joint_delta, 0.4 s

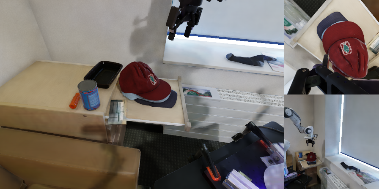R joints 7 -4 -2 -133 6 131 -15, 508 55 240, 3 9 -100, -24 97 8, 86. Camera 70 425 438, 67 -35 -66, -43 -90 6

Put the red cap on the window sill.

R521697541574552715363500
